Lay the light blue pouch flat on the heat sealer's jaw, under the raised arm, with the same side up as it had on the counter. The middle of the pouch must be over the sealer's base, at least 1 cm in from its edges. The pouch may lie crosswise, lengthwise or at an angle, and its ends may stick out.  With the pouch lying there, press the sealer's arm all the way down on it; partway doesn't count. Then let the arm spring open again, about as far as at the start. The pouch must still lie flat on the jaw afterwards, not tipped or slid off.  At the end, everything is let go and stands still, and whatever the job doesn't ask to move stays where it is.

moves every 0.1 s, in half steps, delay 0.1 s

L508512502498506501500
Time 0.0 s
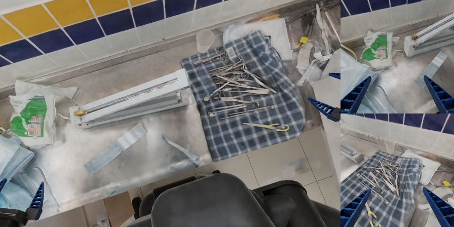C579 R612665301439556557568499573101e629641203 L396665231506556583600501492101e427659133

L518522503498514501500
L529540506496524501492e495478488
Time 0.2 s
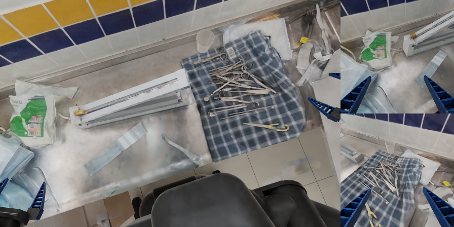C579 R612665301439556557568499573101e629641203 L397668231510557582599502487101e426658133

L537552508493530502492e489468487
L545568504489534501488
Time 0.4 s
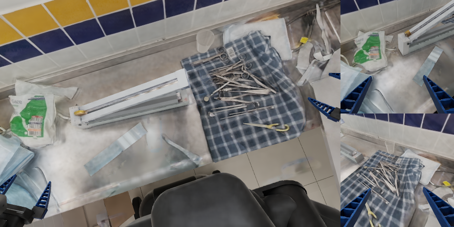C579 R612665301439556557568499573101e629641203 L400671232516558580598503478096e426657133

L552570508491540502492
L554574509491542504489e465476513
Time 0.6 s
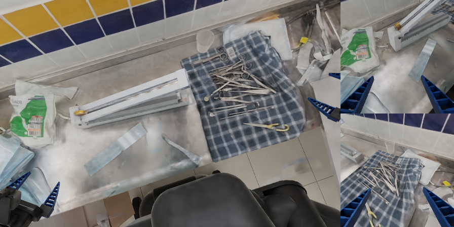C579 R612665301439556557568499573101e629641203 L405679232526561575594503465089e424655133

L551574510489542503492e457464513
L549580504487540502492
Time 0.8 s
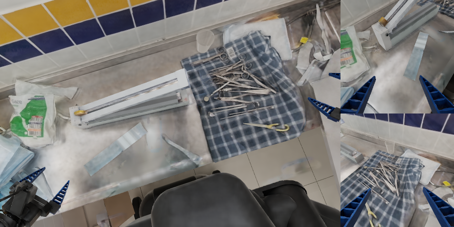C579 R612665301439556557568499573101e629641203 L410686234536564568587504450082e420654135

L545578509491540504495
L536572506491536502500e452478536
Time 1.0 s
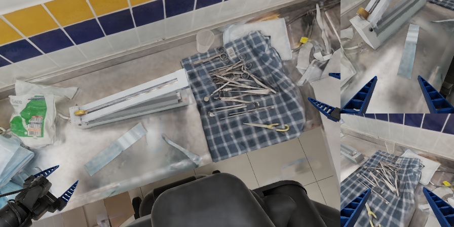C579 R612665301439556557568499573101e629641203 L416697234547568557576502435076e414652139

L527564506491532502500e452470536
L519550499493522502500
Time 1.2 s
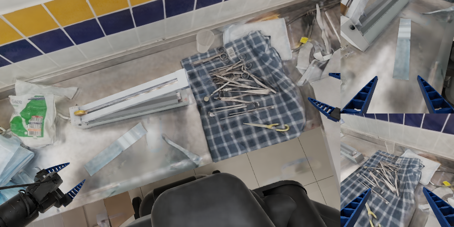C579 R612665301439556557568499573101e629641203 L419704235553570549567501426076e410650143

L512532503498514501500
L505516504498506499500e486488513
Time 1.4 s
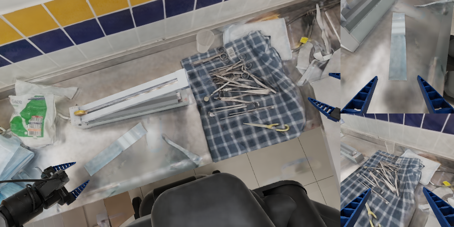C579 R612665301439556557568499573101e629641203 L421706235554570546564500423076e408649145

L502504501e490484506
hold
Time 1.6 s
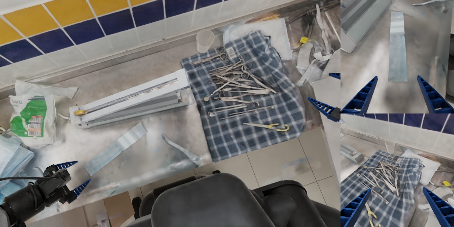C579 R612665301439556557568499573101e629641203 L421708235555570545563500422076e407649146

hold
hold
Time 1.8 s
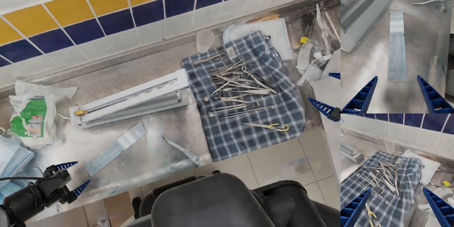C579 R612665301439556557568499573101e629641203 L421708235555570545563500422076e407648146

hold
L505516505500500500495
L511530512500500500495
L513540512500500500494
